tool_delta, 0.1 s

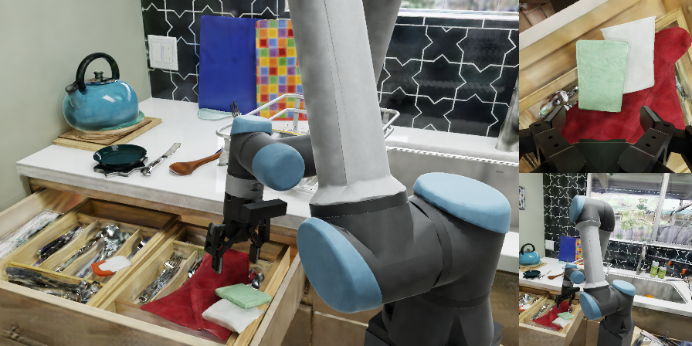R -48 580 785, -12 98 -16, -77 -19 -61, 85. Camera 749, 0 43 90, 100 0 0

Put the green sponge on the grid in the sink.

R499497517497497501501
